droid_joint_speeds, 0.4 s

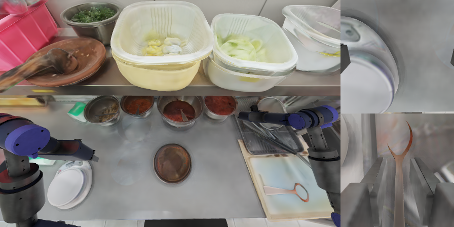R joints 126 -76 -92 -81 6 83 18, 673 -322 62, 58 -2 -82, -6 -100 -1, 19. L joints 58 81 -91 -108 -13 139 -19, 419 474 122, 0 1 -100, -2 -100 -1, 90. Camera 299 115 665, 54 -1 -84, -1 -100 1

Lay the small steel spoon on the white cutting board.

[0.01, 0.00, 0.00, 0.04, 0.00, -0.02, 0.00, 0.80, 0.00, 0.00, 0.00, 0.00, 0.00, 0.00, 0.00, 0.00]
